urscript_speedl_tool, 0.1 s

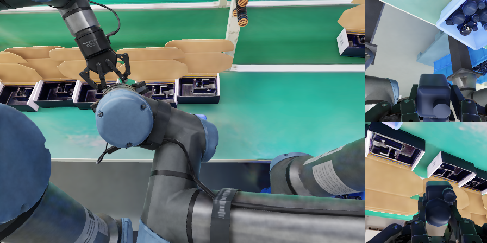R -194 467 323, -33 71 62, -88 1 -47, 32. L -207 492 345, 34 71 -62, 88 0 48, 42. Camera 772, -5 89 45, 100 6 0

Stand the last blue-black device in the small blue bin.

speedl(in_tool([0.000, 0.000, 0.000, 0.00, 0.00, 0.00]), a=5) # right
rq_move(255) # right
speedl(in_tool([0.000, 0.000, 0.000, 0.00, 0.00, 0.00]), a=5) # left
rq_move(17) # left
